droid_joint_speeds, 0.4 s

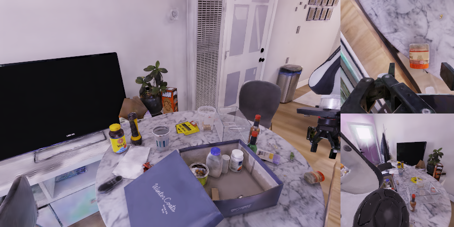R joints -29 -2 -19 -160 15 136 66, 202 -184 133, -12 39 -91, 77 -55 -34, 67. Camera 249 586 600, 65 -61 -45, -70 -71 -5

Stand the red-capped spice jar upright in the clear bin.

[0.02, 0.12, 0.02, 0.00, 0.10, 0.11, -0.08, 0.24]
